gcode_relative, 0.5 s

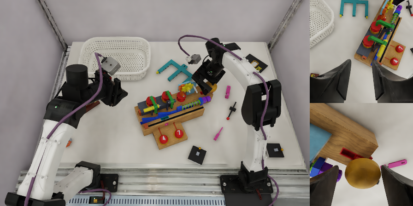R 409 -184 97, 15 20 -97, 79 -62 -1, 77. L 259 175 294, 65 -63 -42, -67 -74 7, 37. Camera -182 46 958, 50 1 -86, 1 -100 -1

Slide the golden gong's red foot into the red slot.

T1 G91 G1 X-14.4 Y-9.4 Z60.3 A11.1 B7.5 C-1.7 S62.4
T2 G91 G1 X0.0 Y0.0 Z0.0 A0.0 B0.0 C0.0 S37.7
